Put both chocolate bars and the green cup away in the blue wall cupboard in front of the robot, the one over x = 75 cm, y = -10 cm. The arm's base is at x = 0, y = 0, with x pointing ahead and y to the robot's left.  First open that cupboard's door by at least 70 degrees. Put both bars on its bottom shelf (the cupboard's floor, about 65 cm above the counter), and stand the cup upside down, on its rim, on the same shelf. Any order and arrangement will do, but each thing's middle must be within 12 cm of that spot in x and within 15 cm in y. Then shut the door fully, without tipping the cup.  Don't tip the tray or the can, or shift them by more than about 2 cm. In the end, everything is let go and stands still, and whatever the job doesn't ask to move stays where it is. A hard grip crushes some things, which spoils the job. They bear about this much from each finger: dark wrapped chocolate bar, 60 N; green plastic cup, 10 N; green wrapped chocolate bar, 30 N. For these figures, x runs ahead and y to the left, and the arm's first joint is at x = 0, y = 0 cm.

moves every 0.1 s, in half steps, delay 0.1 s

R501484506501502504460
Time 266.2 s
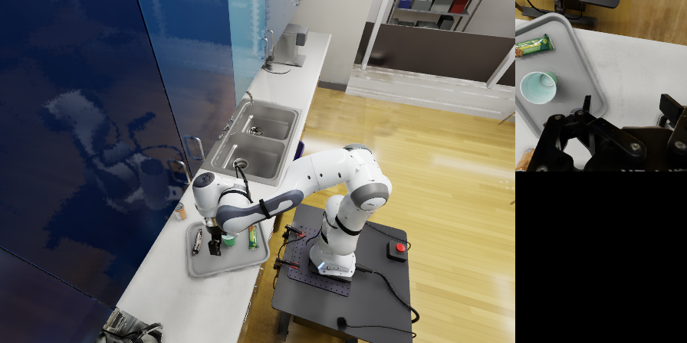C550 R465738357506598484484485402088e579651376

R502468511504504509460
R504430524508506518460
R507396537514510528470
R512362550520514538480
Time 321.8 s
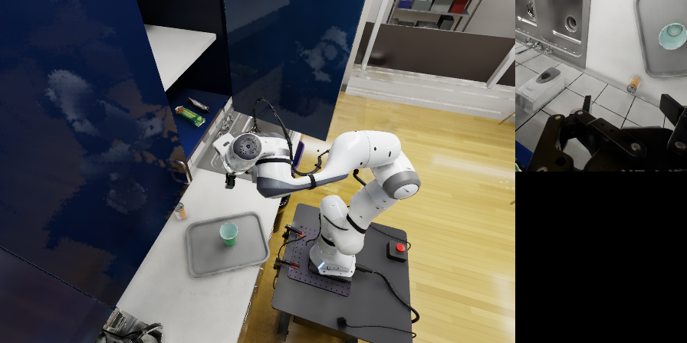C550 R471689408477584550494550413088e604654386

R481644450531464442500
R483644451531462442500
R483644451531462442500
R483644451531464442500
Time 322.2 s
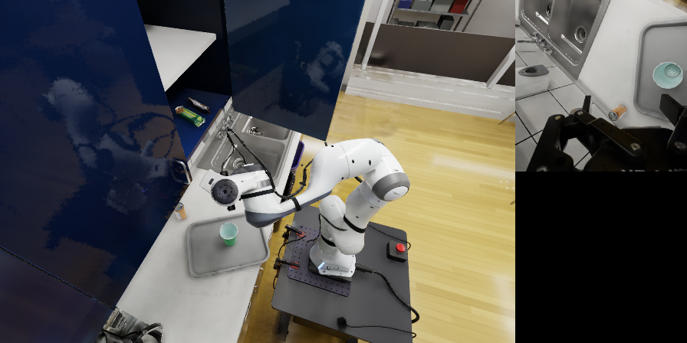C550 R470710401492579560526560424088e593651383

R483644451531464442500
R483644453531464442500
R483644453531464442500
R483642453531464442500
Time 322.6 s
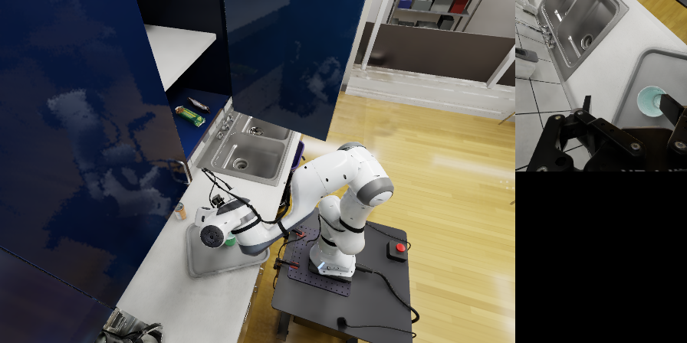C550 R468731394502569572556559442088e577651378

R483642453531466440500
R481642452531466440500
R479642452533466440500
R475642451533466442500
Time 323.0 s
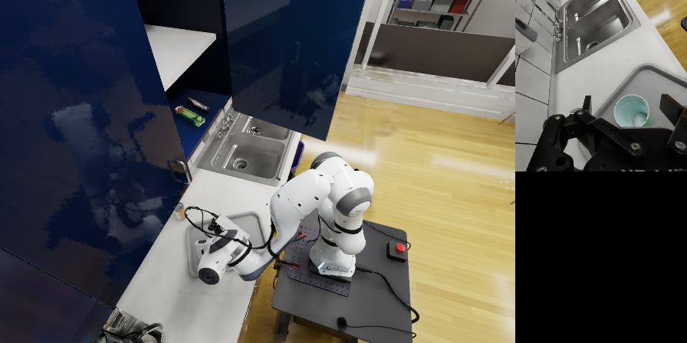C550 R468752387506555584581546464088e559655370

R474642448533466442500
R473644450531468440500
R473644450531468440500
R475644469527474449500
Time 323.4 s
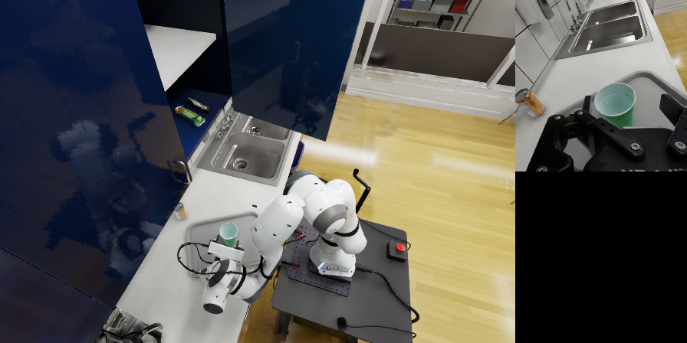C550 R466770382503540592595526485088e543663361

R479644487525478457500
R483634519517486471500
R485624544511494482500
R488598551504498491500
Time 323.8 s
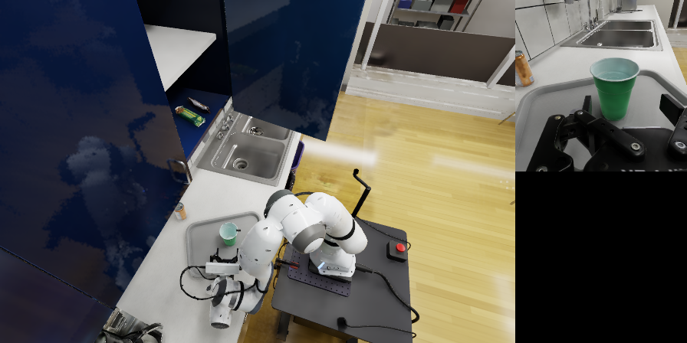C550 R464792380498526597600503501088e527679352

R486582548
R489558528494502501500
R491540512493502502500
R494528501493500504500
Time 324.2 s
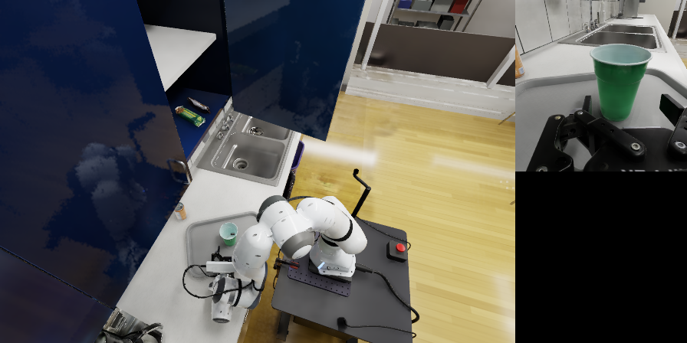C550 R464801387499522597600498501088e521686352

R495524497493500504500
R497524497493500504500
R497524497493500504500
R500520498495500505500
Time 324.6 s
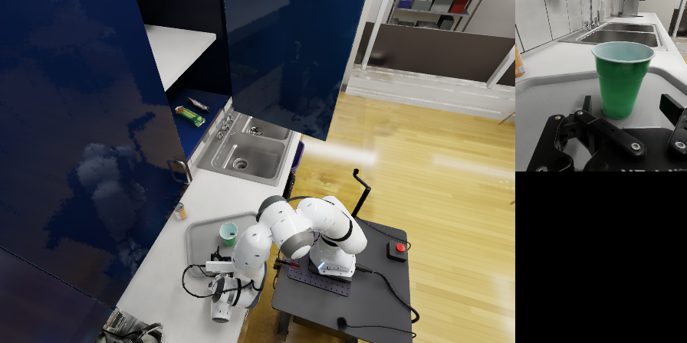C550 R463802387499524597600499502088e521686352

R502514500
R502510500
R502504500
hold
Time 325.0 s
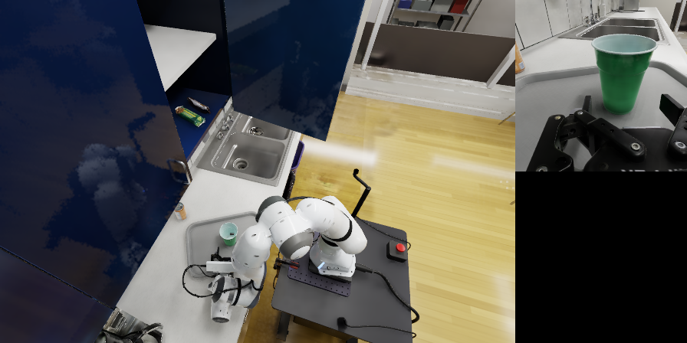C550 R463805387498525597600501502088e521687352

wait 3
R501500515
R501500531
R502502550
R503504563
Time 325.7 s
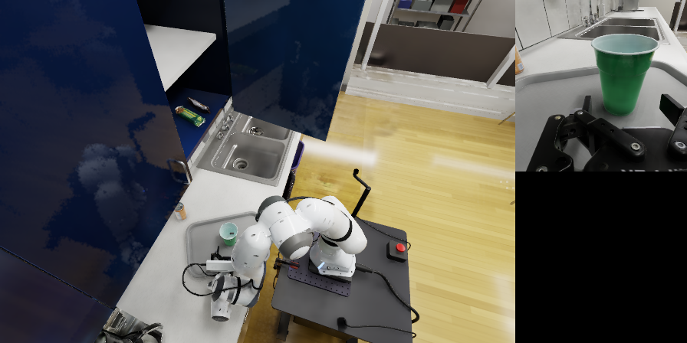C550 R462805389499525597600501501088e520687352

R508506570
R509506572
R508502568
R508500562
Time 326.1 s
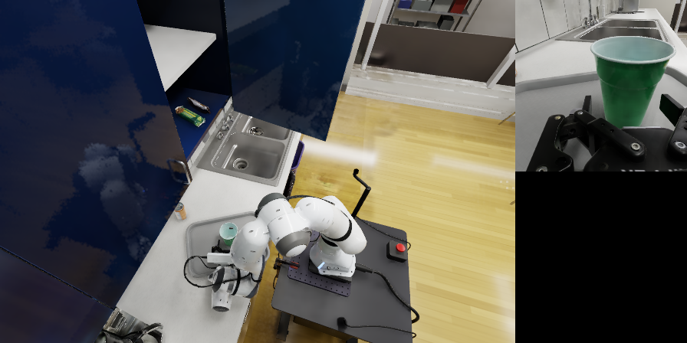C550 R462806399499524597600501501088e519687355

R508496541
R509494523
R508492508
R508490502
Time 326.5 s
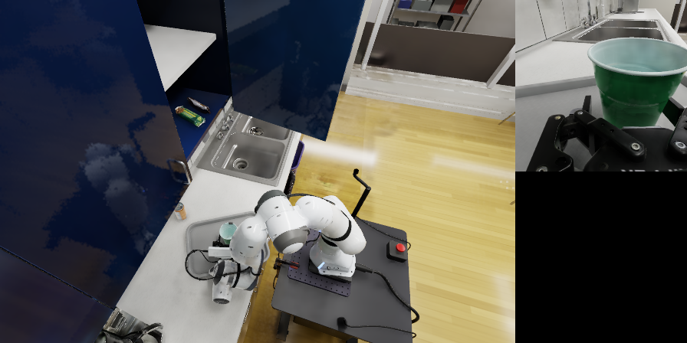C550 R462807405500524597600501500088e519687357

R506490501
R506490501
R506492501
R504496501
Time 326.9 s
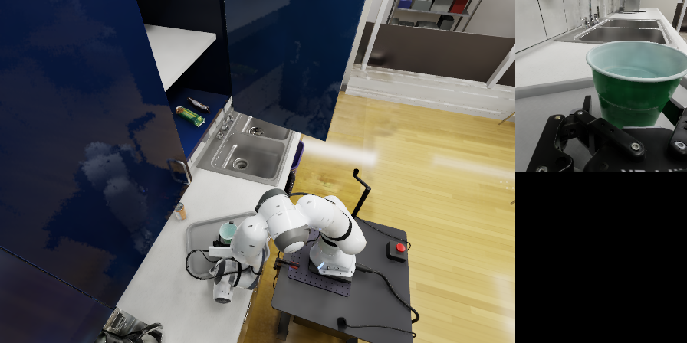C550 R463806405498525597600501501088e519685357

hold
hold
R500504500
R498504500
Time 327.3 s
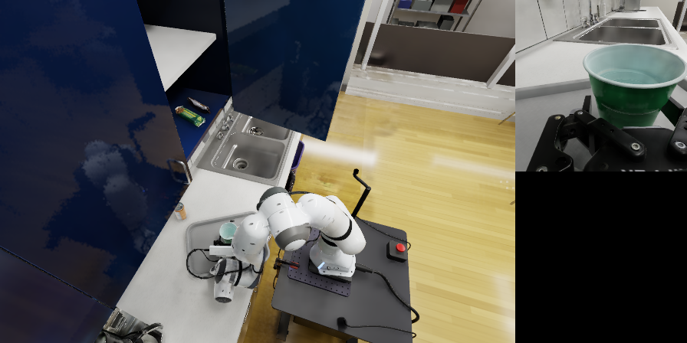C550 R463806405498526597600501502088e520684358

R498504500
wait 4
R498504500500500498485
R498504500500500498485
R498504500500500498489
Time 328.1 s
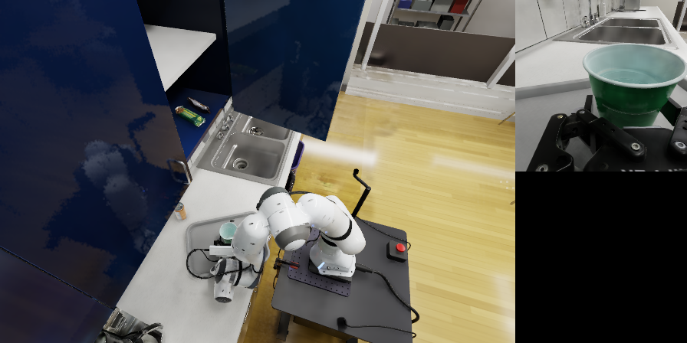C550 R463806405498526597600501502080e520684358

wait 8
R498490500
R498476500
R500450500
R502426500
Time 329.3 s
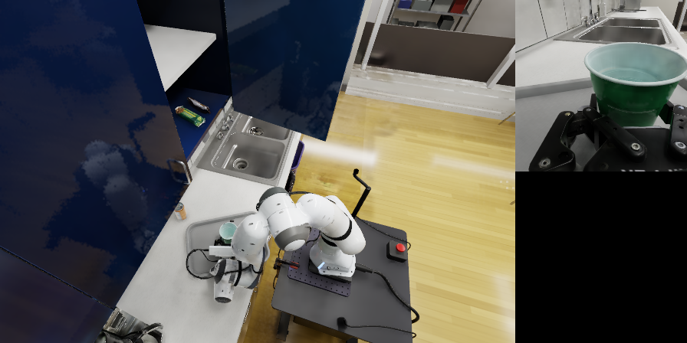C550 R463806405498526597600500502074e520684358

R506406501
R510392502
R519410505
R527434507
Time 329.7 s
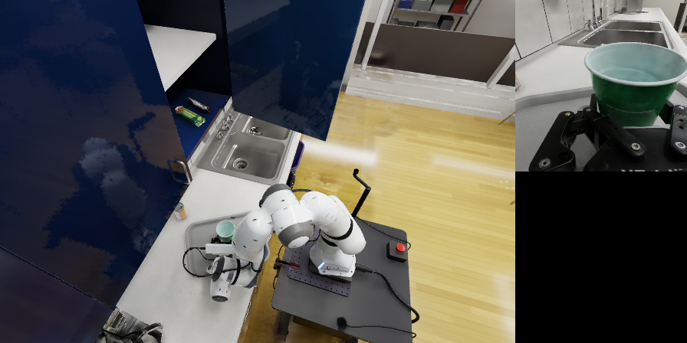C550 R459798404497526597600501503074e523680359

R532456506
R532468506
R530472505
R524474504
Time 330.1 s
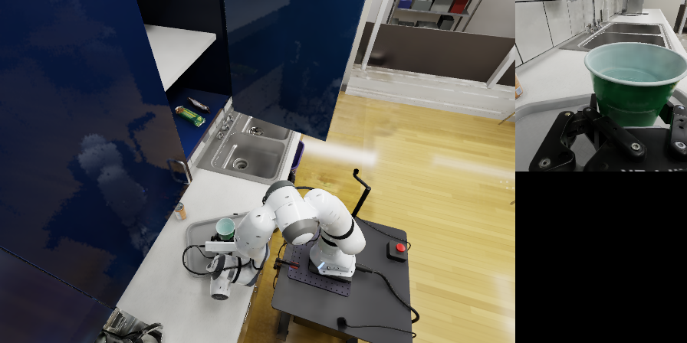C550 R460794405497526597600500503074e526677360

R516478500
R509486498
R505494497
hold
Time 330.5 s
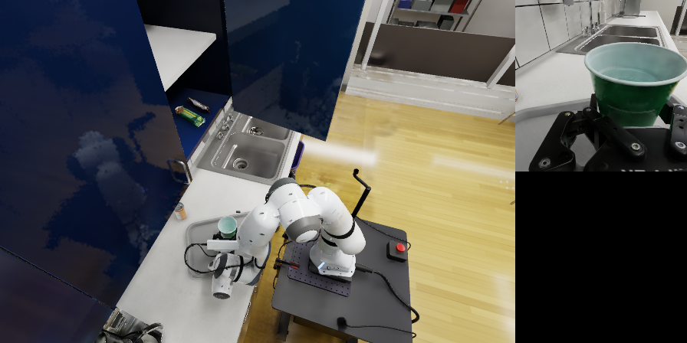C550 R463791405498526597600500502074e528675361

R498504500
R498504500
R496504499
R496504499
R496504499
R496504499
R496504499
R496504499
R500490500491506504500
R502476500480512507500
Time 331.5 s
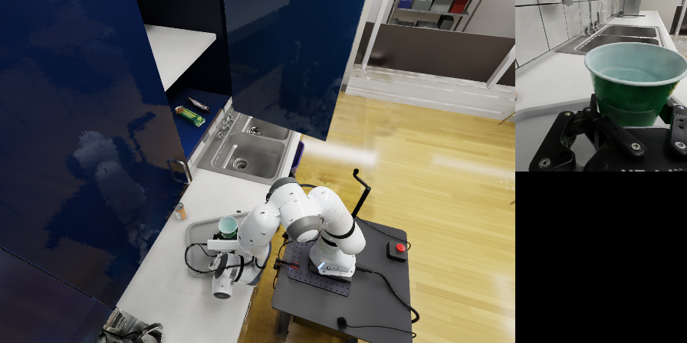C550 R464791405499526597600500501074e529674361

R507450504462522513500
R509428506446528518500
R513408507433534523500
R517396506426534525500
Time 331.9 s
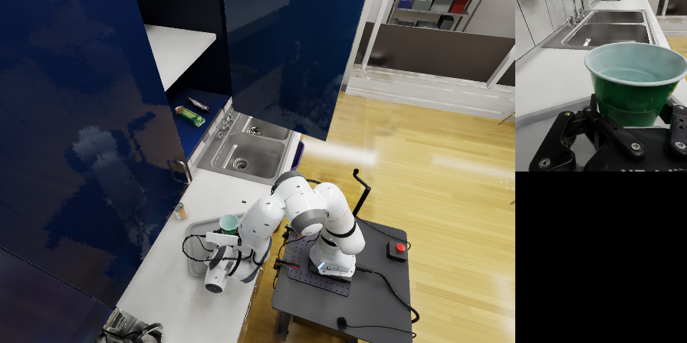C550 R465786405510540591599504488074e534668365

R523394506425534527500
R530398503425534529500
R530400503428534532500
R526402504430534534500
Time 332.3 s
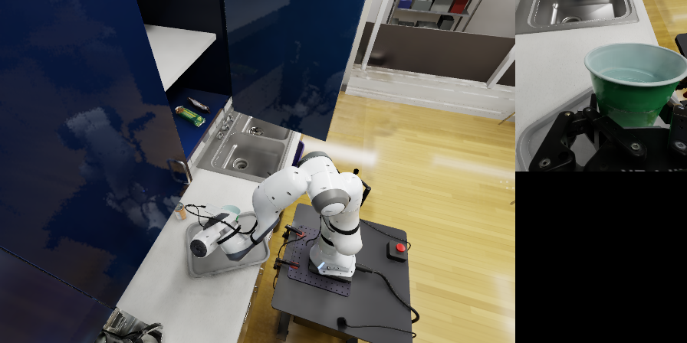C550 R467770405521571567593506464074e552657375

R519398505433532539500
R513394505436532544500
R506388508443532550500
R502382509445534555500
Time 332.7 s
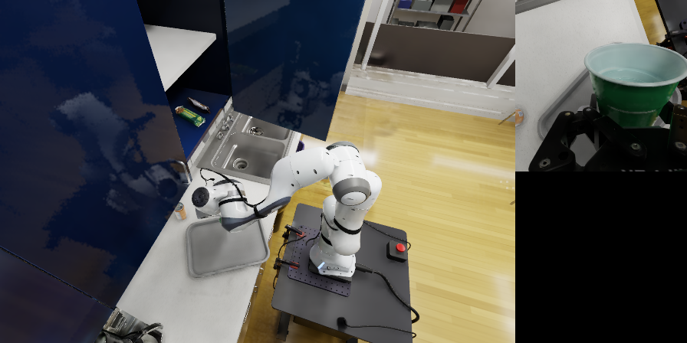C550 R469753406518592534583505444074e570652380

R498378510452534560500
R493374513455534565500
R491374512461534569500
R490372514463536569500
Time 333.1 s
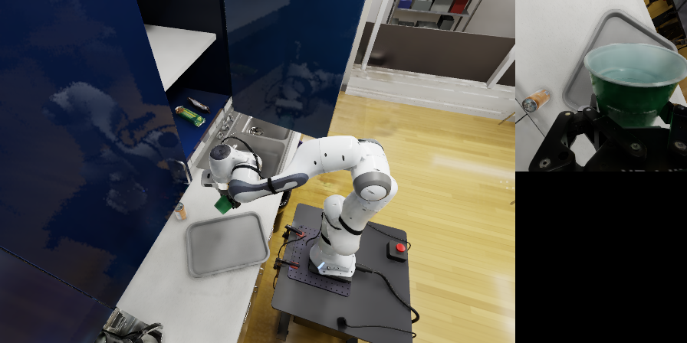C550 R467734407494600507568509427074e588651383

R490372514464538570500
R488372514464540570500
R488372514464542570500
R488374514463544569500
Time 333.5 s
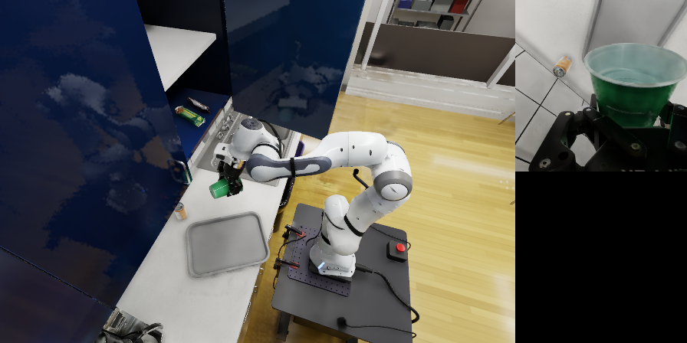C550 R464716408465594493553514417074e604653384

R490372516463544567500
R494368517463544567500
R500360516467544568500
R504352516469544569500
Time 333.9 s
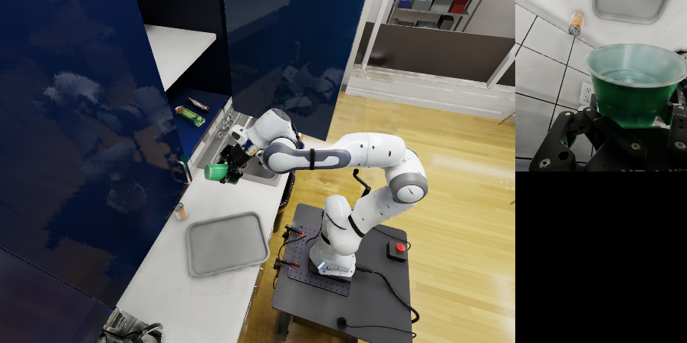C550 R460692411431571488528511405074e618659385

R513344514473542568500
R520338509478540567500
R531334510484540564500
R536332511491540562500
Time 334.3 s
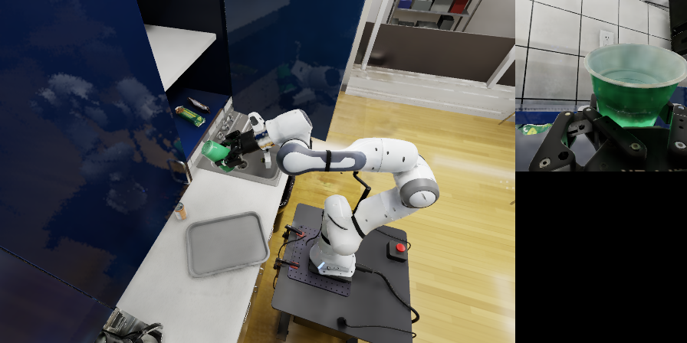C550 R460666412409542496506505400074e627664383

R520334521495540561500
R499338529499542562500
R440388545500536551500
R382432560500530541500
